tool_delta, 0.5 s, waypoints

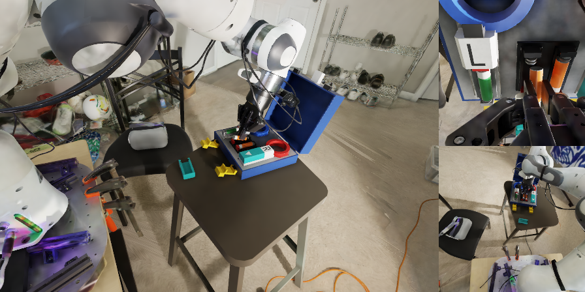R 85 430 580, -33 93 -17, 39 -3 -92, 14. Camera 441, 2 64 77, 100 -3 0

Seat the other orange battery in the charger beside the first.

R512494499503500500487
